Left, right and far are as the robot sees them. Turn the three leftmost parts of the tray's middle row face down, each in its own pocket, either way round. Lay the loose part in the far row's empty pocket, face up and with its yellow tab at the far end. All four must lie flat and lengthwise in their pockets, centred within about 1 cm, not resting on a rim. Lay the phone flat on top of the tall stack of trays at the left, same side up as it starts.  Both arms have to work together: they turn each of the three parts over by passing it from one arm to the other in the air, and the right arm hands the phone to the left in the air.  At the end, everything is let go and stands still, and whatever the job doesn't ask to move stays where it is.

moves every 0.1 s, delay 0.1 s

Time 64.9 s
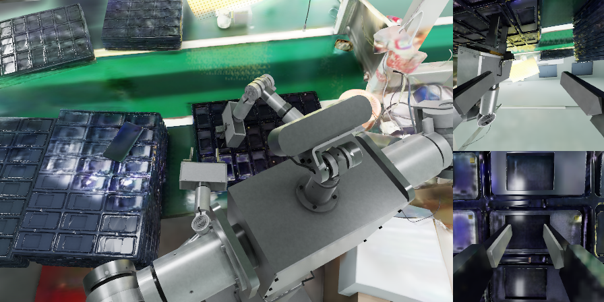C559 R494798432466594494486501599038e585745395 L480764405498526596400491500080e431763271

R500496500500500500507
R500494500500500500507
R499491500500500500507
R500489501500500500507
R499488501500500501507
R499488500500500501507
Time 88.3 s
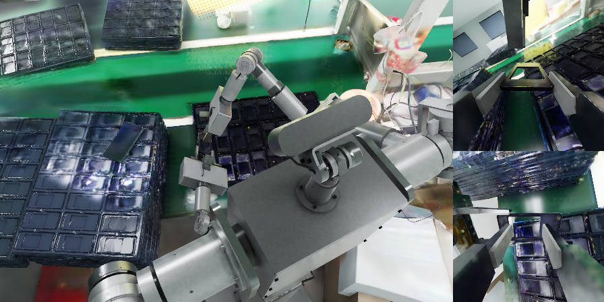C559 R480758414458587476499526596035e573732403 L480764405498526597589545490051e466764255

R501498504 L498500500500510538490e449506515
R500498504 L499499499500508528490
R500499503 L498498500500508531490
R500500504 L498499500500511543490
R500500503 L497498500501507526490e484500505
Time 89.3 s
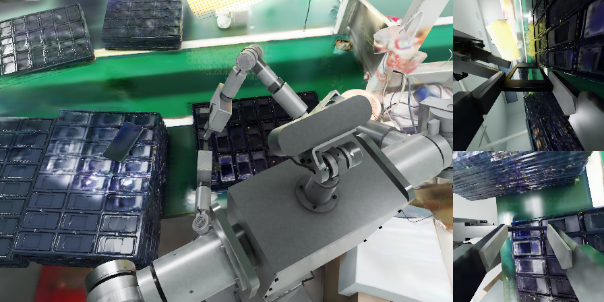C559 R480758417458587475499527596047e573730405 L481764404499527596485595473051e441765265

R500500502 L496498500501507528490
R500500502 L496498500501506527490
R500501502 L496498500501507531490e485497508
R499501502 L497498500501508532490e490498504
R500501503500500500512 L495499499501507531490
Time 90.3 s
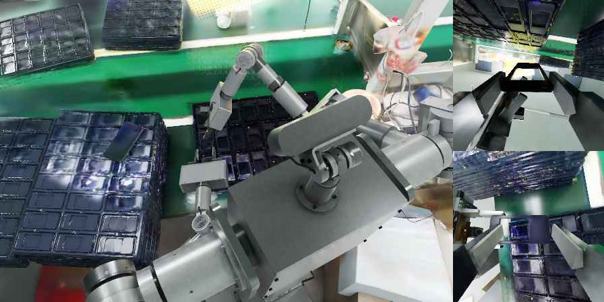C559 R480759419458587475499526596059e573730406 L481765404499527596400506498051e432763271

L496498500501503515490e499500498
L495498499e501500496
L495499499
L496498500
L496498500
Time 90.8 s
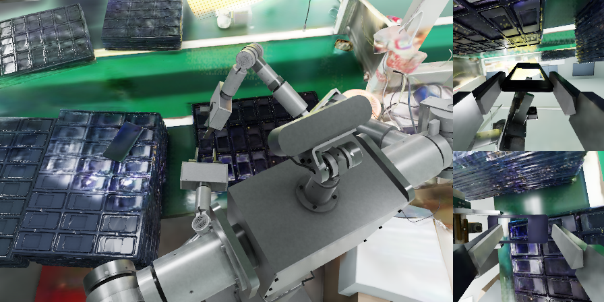C559 R480759419458587475499527596059e573730406 L481765405499527596400491501051e432763271

L496498499
L497499499
hold
hold
hold
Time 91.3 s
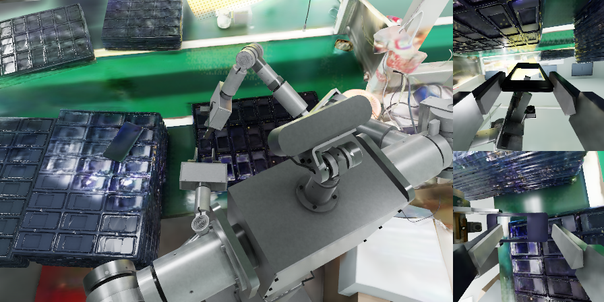C559 R480759419458587475499527596059e574730406 L480764404498526596400492500051e431763271

hold
R498511501e501503498
R495533504500499501500e504508495
R496537504e505509494
R500521500e502505497
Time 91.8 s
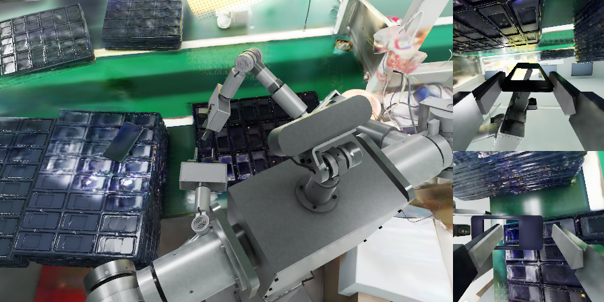C559 R478768421457587475498526596059e574731405 L480764404498526597400492500051e431763271

R500505499
hold
hold
hold
R500500500500499500466
R500500500500499500467
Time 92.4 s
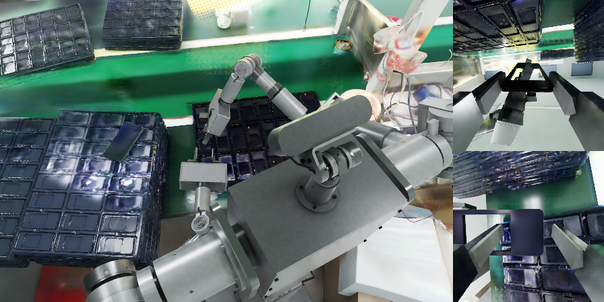C559 R478770421457587475497527596040e575732404 L480764404498526597400492500051e431763271

R500500500500500500486
R500500500500500500491
R500500500500500500492
R500500500500500500492
hold
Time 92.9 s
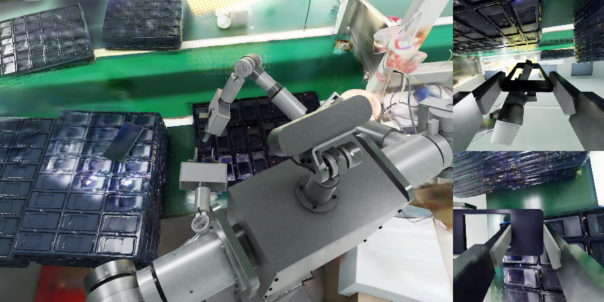C559 R478770421458587475497527596035e575732404 L480764404498526597400492500051e431763271

hold
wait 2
L500500500500500500530
L500500500500500500530
L500500500500500500514
hold
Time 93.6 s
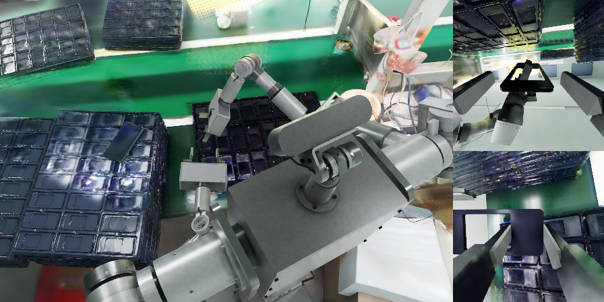C559 R478770421458587475497527596035e575732405 L480764404498526597400492500080e431763271

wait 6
R500502508e500497504
R499506521e499491510
R500506524e498489511
R501503513e499494505
R500500503
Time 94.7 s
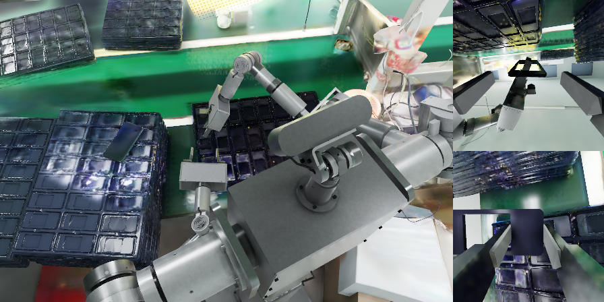C559 R478772428458587475497527596035e576730407 L480764404498526597400492500080e431763271

hold
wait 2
R508506509503500500490e509505502
R531521528510499501490e532519507
R558537542518497500490e559533509
R576548538520494498490e574537505
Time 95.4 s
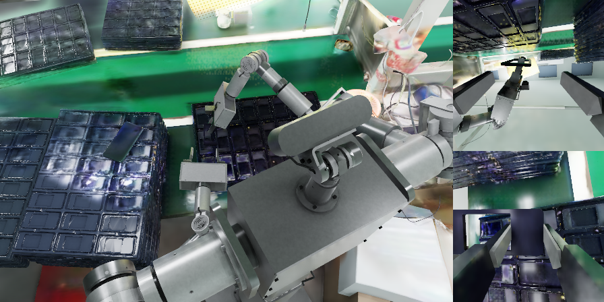C559 R489778438457589487494511599035e586735409 L480764404498526597400492500080e431763271

R575546524518492496490e573531501
R554533511511495496490e552519498
R524515502504498498490e522507499
R507504500
hold
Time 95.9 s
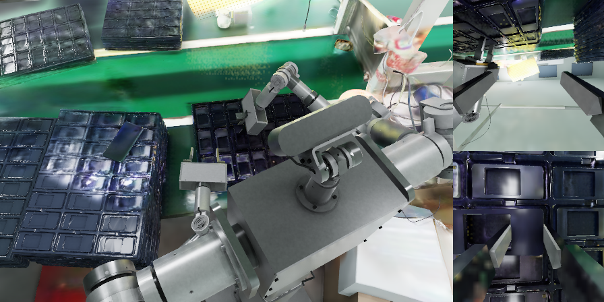C559 R511792445461592500486494599035e609745410 L480764404498526597400492500080e431763271

hold
hold
R498503501e496499501
R494509503500500498490e491497501
R494510503e490496502
R495503501e494498501
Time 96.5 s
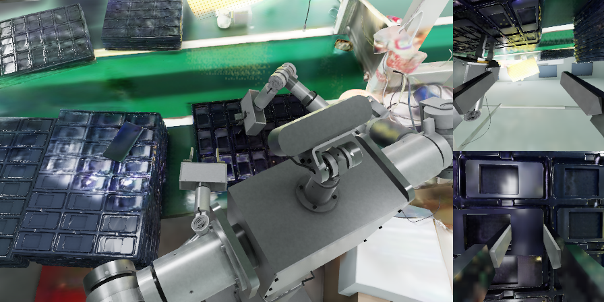C559 R510794445462592500486494599035e607745410 L480764404498526597400492500080e431763271

hold
hold
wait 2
R498503502500499498490
R497505503500499497490
R497502502
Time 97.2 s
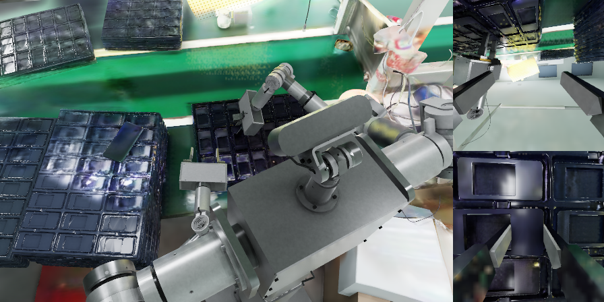C559 R509796446464593500485495599035e605744410 L480764404498526597400492500080e431763271

hold
R500500500500500500514
R500500500500500500507
hold
hold
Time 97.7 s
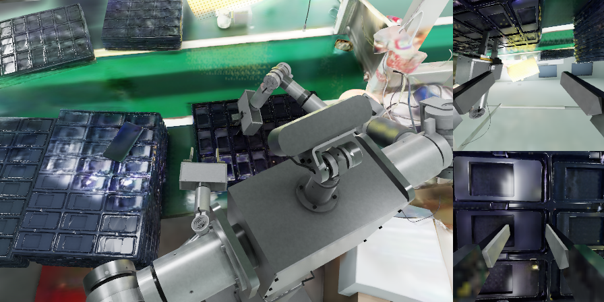C559 R509796446464593500485495599042e604743411 L480764404498526597400492500080e431763271

hold
hold
hold
R500494500500500500538
R500488500500500500538
R500492500500500500518
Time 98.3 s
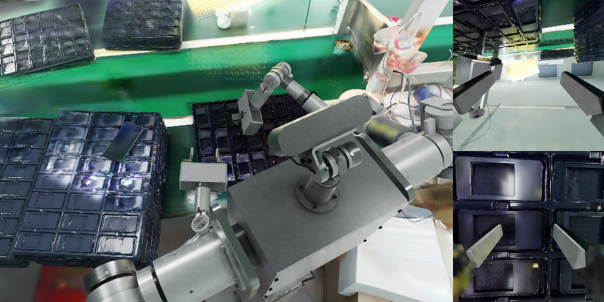C559 R509795446465594499485495599070e604743411 L480764404498526597400492500080e431763271

R500491501
R500488501
R499490501
R500490500
R501487500
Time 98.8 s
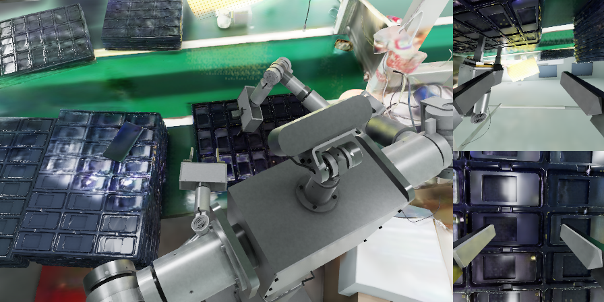C559 R509789446465594499484495599079e603741413 L480764404498526597400492500080e431763271

R500491501
R500490502
R500487501
R499490501
R499496500
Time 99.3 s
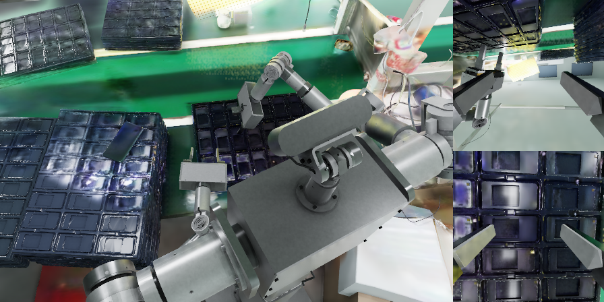C559 R509784446465594499484495599079e602740414 L480764404498526597400492500080e431763271

hold
hold
hold
hold
hold
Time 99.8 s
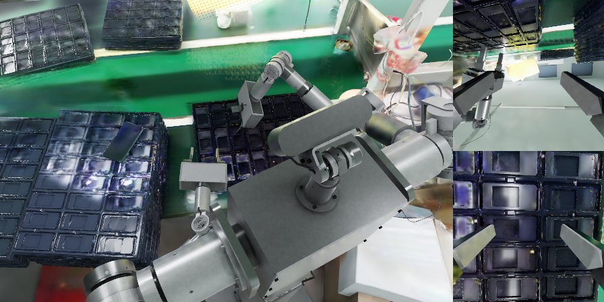C559 R508783446465594499484495599079e602740414 L480764404498526597400492500080e431763271

hold
hold
hold
hold
hold
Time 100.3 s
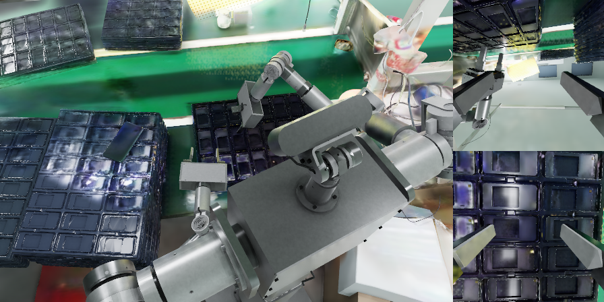C559 R508783446465594499484495599079e602740414 L480764404498526597400492500080e431763271

hold
hold
hold
hold
hold
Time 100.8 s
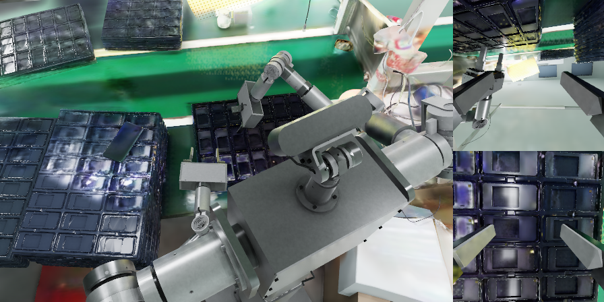C559 R508783446465594499484495599079e602740414 L480764404498526597400492500080e431763271

done
